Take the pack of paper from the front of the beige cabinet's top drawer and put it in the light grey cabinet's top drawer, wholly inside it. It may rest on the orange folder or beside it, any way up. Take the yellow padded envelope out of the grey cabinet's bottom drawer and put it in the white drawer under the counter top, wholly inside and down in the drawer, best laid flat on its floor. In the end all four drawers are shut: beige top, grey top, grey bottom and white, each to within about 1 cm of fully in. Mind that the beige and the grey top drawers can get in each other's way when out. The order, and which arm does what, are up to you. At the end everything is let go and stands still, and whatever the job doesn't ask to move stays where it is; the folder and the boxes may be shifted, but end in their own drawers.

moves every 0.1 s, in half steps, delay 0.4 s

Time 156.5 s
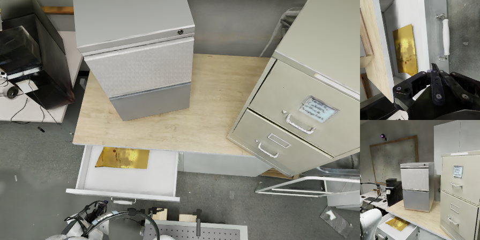C568 R406829267521571567482570431000e432674211

R474600519516500502500
R476606524516500502500
R478594546516498502500
R482580568516498502500
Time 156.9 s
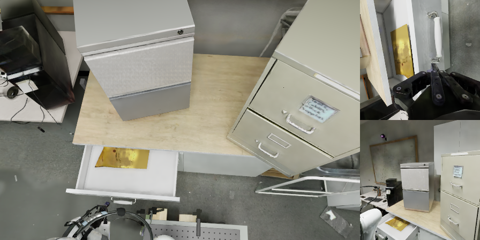C568 R406839266523567570483574435000e423683210

R486560592513498504500
R494548612510498504500
R500538600508498503500
R501532599
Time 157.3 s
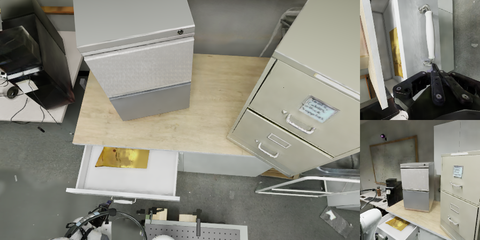C568 R405848269525562574484578440000e415694209

R501528605e492540561
R500528600e495538561
R500528609501498504500
R501528616
